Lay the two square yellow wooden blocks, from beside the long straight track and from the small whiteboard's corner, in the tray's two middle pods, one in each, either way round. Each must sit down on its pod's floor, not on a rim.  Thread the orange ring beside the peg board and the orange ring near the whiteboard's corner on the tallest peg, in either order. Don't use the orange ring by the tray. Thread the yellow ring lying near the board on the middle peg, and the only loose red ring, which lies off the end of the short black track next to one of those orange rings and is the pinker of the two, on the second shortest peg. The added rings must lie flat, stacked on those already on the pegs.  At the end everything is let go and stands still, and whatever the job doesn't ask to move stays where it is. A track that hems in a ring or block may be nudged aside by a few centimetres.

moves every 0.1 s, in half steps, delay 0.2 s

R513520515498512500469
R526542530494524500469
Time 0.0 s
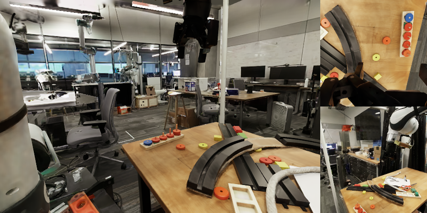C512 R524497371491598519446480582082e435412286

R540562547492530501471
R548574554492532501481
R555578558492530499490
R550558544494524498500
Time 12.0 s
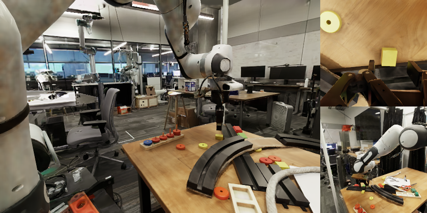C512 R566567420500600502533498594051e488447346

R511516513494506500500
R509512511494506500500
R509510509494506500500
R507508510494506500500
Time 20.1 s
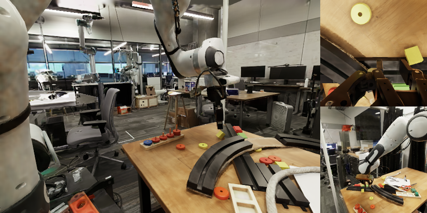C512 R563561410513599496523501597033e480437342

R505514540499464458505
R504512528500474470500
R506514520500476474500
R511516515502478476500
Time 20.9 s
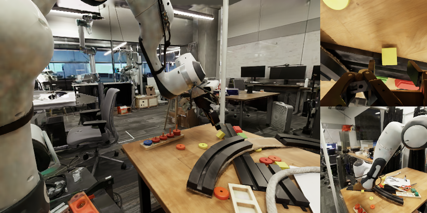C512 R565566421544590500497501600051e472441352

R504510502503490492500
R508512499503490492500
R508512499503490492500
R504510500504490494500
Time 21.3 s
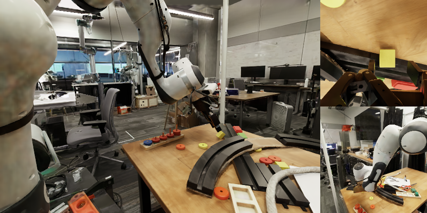C512 R566568422549587502493502600051e470444355

R500506500504492496500
R498500500504494498500
R498498500504494498500
R498496500504494498500
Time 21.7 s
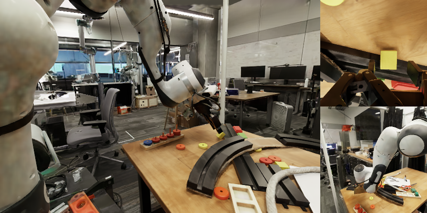C512 R567570422551586502492502600051e469445357

R498496502504494498500
R496498498
R496500496
R496502494
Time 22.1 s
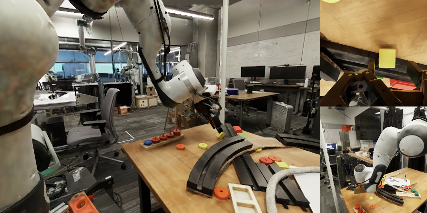C512 R567569423551586504490502599051e469445357

R496500496
hold
hold
R498496500
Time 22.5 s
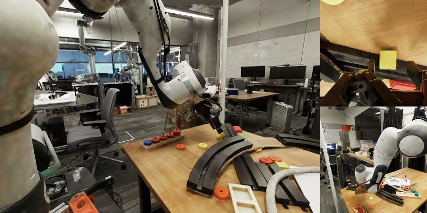C512 R566570422552586505489501599051e469445357

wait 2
R506504500
R510510499
R510512499
R512516501
R516522501
R518526501
R518524503
R521524506
R523524510
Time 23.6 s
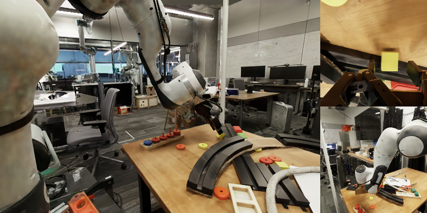C512 R567571421551586504489501599051e469446357

R521522512
R519520513
R517516513
R515514513
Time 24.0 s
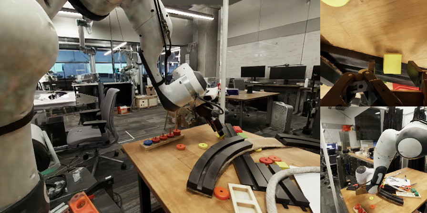C512 R568573421552586504489502599051e470447358

R515512513
R513512511
R509512509
R504508506
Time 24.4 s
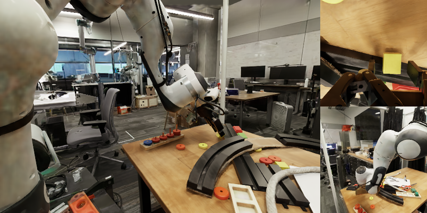C512 R569573421552585504489501599051e471448358

R500504504
hold
R496496500
R498496498
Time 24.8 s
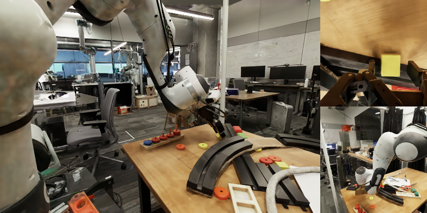C512 R570575422552586505490501599051e472450359

R498496496
R498496496
R498496496
R498496496
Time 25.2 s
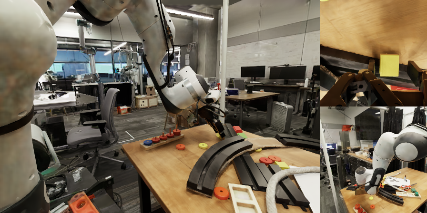C512 R570575423551586505489501599051e472450359

R498496496
R498496496
R498496496500502500460
R498496496500502500460
R498496496500500500460
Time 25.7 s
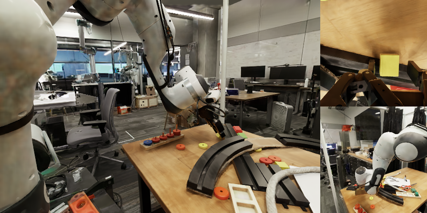C512 R570575423551586505489501599049e472450359

R496496496500500500461
R496498496500500500470
R496500494500500500472
R498500494500500500472
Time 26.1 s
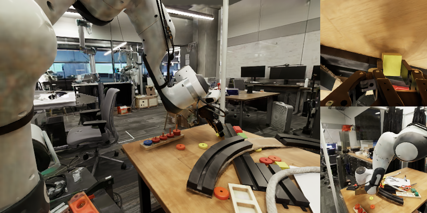C512 R570575423551586505489500599027e472450359

R498500496500500500472
hold
hold
hold
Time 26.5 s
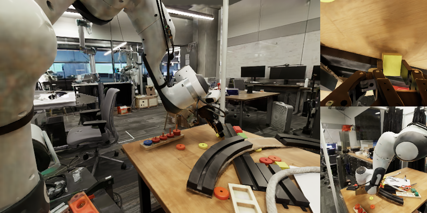C512 R570575422551586505489501599027e472449359

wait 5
R500484502
R500470502
R498438496501504508490
R495410486499508516490
R489414455498510520490
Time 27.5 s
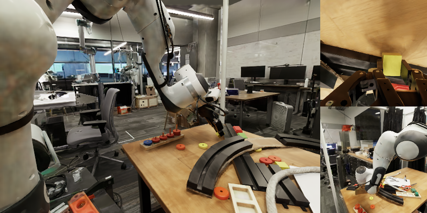C512 R570573423552585506489500599027e472448357

R481426429498510524490
R473446408498508524490
R464472394498508524490
R460490393498508524490
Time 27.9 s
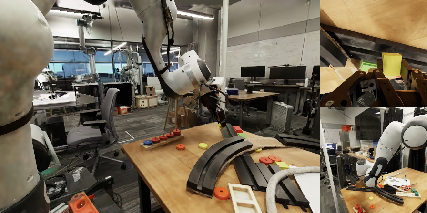C512 R570561418546588505493498600027e473439350

R458498391498510524490
R466500420497508518490
R468498420499506518490
R468498420499506518490
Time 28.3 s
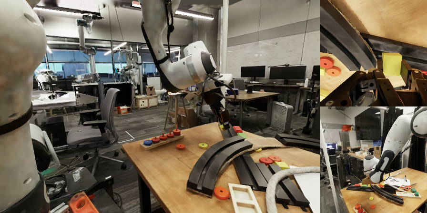C512 R567559403538592503497498600027e474432340

R467498408500506520490
R474496426499506516490
R476492424499506516490
R474492422501506516490
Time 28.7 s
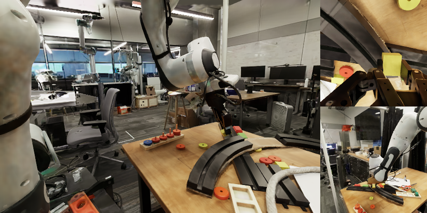C512 R564560392532595502500498600027e474428334

R471494410500508520490
R476494426499506516490
R476492424499506516490
R472492422499506518490
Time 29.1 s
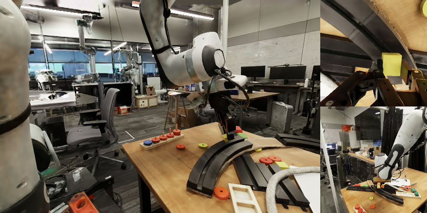C512 R561560380526597502503497600027e473424328

R469494410500508520490
R476492428499506516490
R476492426501506516490
R474492422501506518490
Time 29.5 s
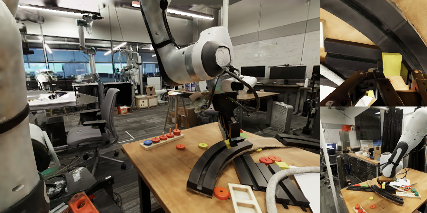C512 R559561369520598501507498600027e473421322

R471492412502508520490
R477490430499506516490
R476490428499506516490
R474490426501506518490
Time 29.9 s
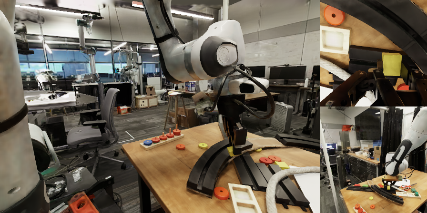C512 R556561357513599501510498599027e472419317

R473492414502508520490
R481490429501506516490
R480490425501506516490
R478490423501506518490
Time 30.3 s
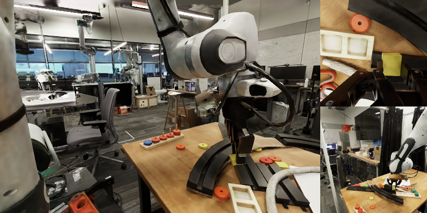C512 R553562346507600500513499599027e470418312

R477492411502508520490
R483490429503508516490
R485502433503508516490
R486512443503506516490
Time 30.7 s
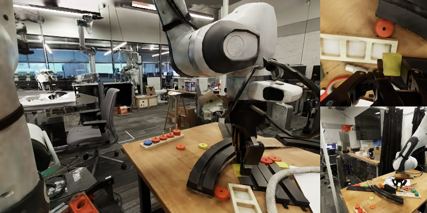C512 R550562334500600500516500599027e469417308

R486518447501506516490
R490520451501506514490
R495518460501504512490
R500524474501504512490
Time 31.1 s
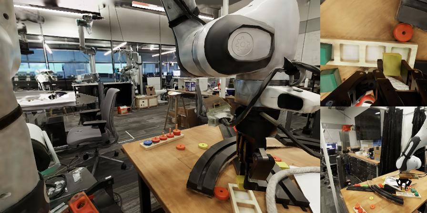C512 R547564325495600501519500598027e469416306

R503526484501504510490
R505528492501504508490
R510526493501502508490
R514526495500502506490
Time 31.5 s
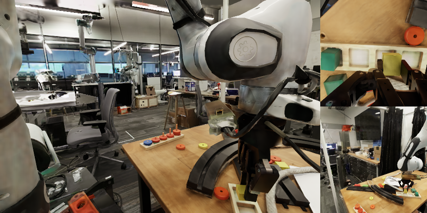C512 R545567322491600502520500598027e471417306

R518524497
R520524496500504504490
R522520498
R524516500
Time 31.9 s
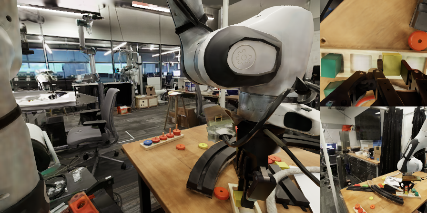C512 R544569321489599502520500598027e473418307

R526510500
R526508502
R524506502
R524506502
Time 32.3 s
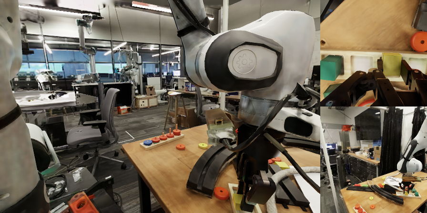C512 R544571320488599502521501598027e474419308

R520508500
R514506499
R506504500
hold
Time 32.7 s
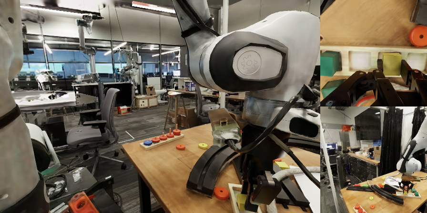C512 R546571321489599502522500598027e476419308

hold
R496496502
R496496500
R496496500
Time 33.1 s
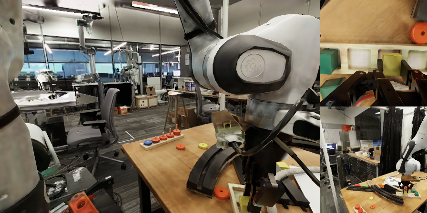C512 R547572321488599502522501598027e477420309

R496496500
R496496500
R496496500
R496496500
R496496500
R496498500
R496500500
R496504500
R496510500
R496512500
R496516498
R498516498
R498516498
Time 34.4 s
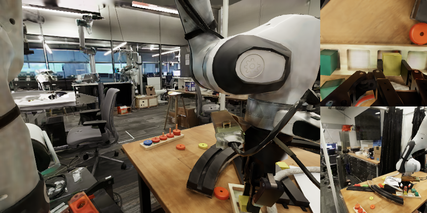C512 R547572321488599503522500597027e477420309

R500516498
R500514498
R500514496
R502514496
R502512496
R504510498
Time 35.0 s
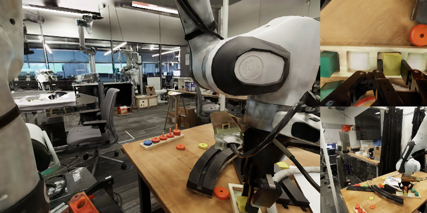C512 R546573321487599503522500598027e478420309

R506506500
R508504499
R506504500
R504504498
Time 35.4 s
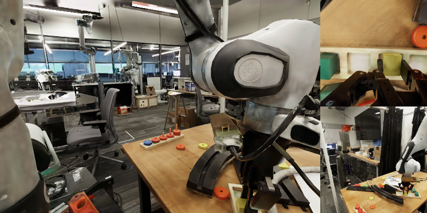C512 R546574321487599502522500598027e478421310

hold
hold
R500496502
R502494502
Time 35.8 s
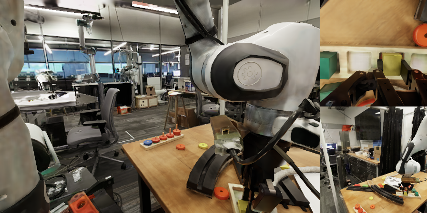C512 R547575320488599502522501598027e479421310

R502494502
R502494502
R500494502
R500494502
R498496502
R498496500
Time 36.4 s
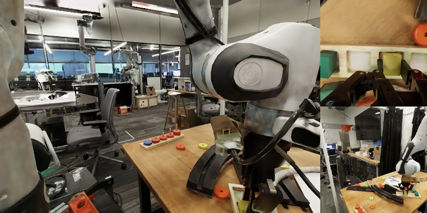C512 R547575320488599502522501598027e479421310

R496496500500500502514
R496496500500500502510
R496496500500500502510
R496496500
R496496500
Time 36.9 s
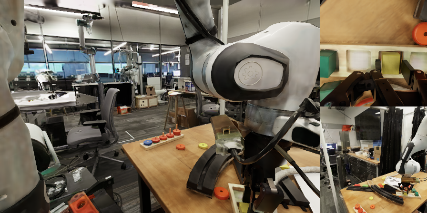C512 R547575320488599502522501598035e479421310

R494498500
R496498500
hold
hold
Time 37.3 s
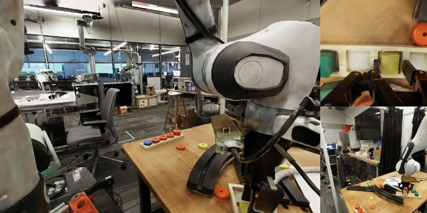C512 R547574321488599502522500598037e479421310

hold
hold
R502472498
R502444498
R523416518500484496500
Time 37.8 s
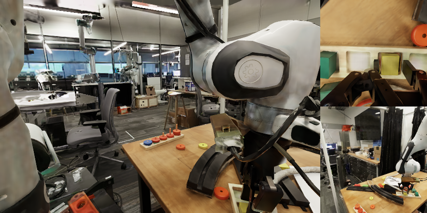C512 R547574321487599502522500598037e478420309

R543398541500468494500
R557422562500462494524
R564454571500460494524
R568488575500460494522
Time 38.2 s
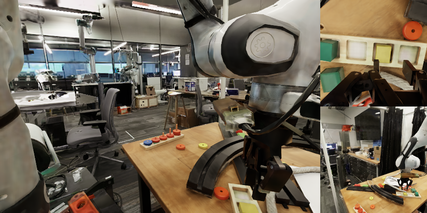C512 R550563324488599502514499599038e473418307

R552510552498470496513
R556522552496470498500
R562526555496468498500
R573526569496464498500
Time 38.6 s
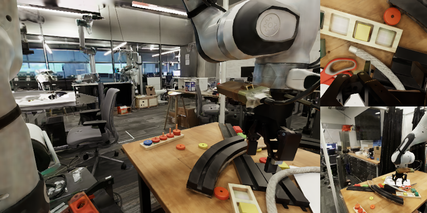C512 R558557333492600503496497600062e473418308

R561524558496472498500
R563526561496470498500
R567526563496468498500
R574524571498464496500
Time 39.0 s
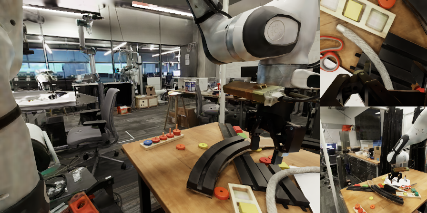C512 R566557341493600501482497598062e478421313

R560524556498472498500
R563526559496472498500
R567528561496468498500
R576526572496464496500
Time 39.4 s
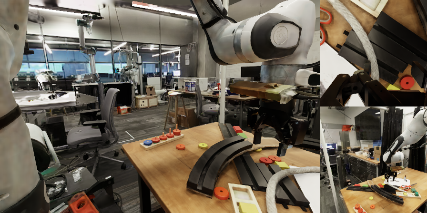C512 R574557349494600501468497595062e483425317

R563528559496472496500
R565530561498470496500
R569532563498468496500
R576532570498464496500
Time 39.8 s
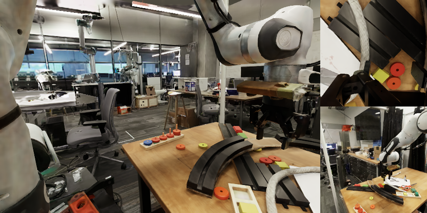C512 R582557358496600501455498589062e488430320

R563532557498472498500
R560548554498472498500
R554560546498470498500
R552564544498470496500
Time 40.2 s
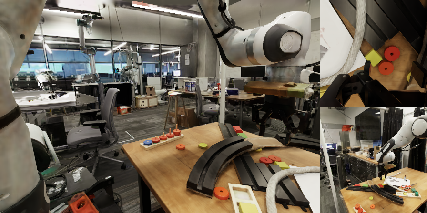C512 R589557366498600501443498582062e493435324

R547564541498474496500
R539556535498480498500
R530554528498484498500
R522550520498486498500
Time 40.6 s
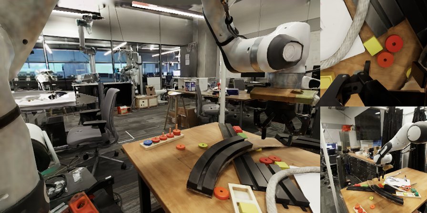C512 R595562370499600500433499574062e498441326

R515548515498488498500
R511548513498490498500
R511546513500492498500
R511546513500492496500
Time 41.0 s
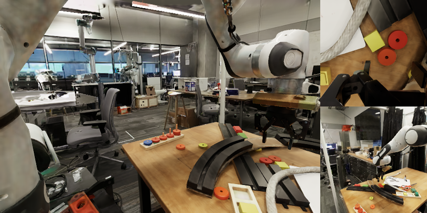C512 R597566372499600500429499571062e501445328

R513546515500492496500
R515542515500494496500
R515536515502494494500
R515532515502496494500
